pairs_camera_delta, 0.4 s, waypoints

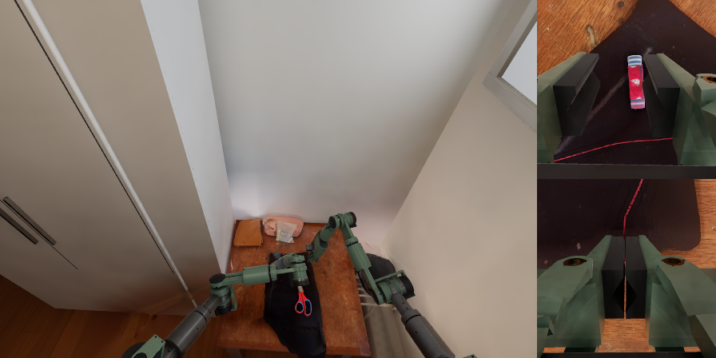R 212 403 1347, -19 67 72, 6 -72 69, 1. L 36 416 1304, -21 35 91, 85 -40 35, 28. Camera 1299, -1 -70 -71

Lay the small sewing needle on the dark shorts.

R: position x=-58 y=+16 z=+1 rotation rx=+1.1 ry=+1.9 rz=+14.4 grip=+1 | L: position x=+1 y=-30 z=+37 rotation rx=+12.1 ry=+15.3 rz=+18.4 grip=+2
